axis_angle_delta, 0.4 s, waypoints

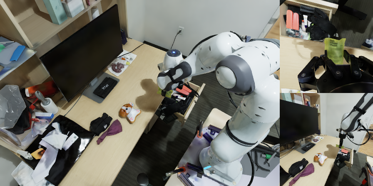R 435 -187 103, 1 -1 -100, -30 95 -1, 54. Camera 158 441 1056, 35 -45 -82, -79 -61 0

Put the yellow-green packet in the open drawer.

position: -3.3 -15.9 -3.2; rotation: 0.05 0.07 -1.00 6.9; gripper: 1.4
